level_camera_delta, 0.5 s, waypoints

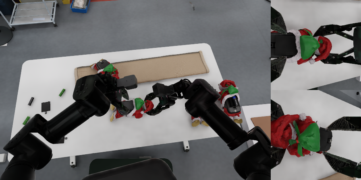R 66 863 287, -63 77 -11, -17 0 99, 47. L -27 815 287, 41 91 -5, 4 -7 -100, 54. Camera 922, 1 91 41, 100 -1 0

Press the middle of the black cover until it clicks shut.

R501500499500500500456 L501492500500501509459
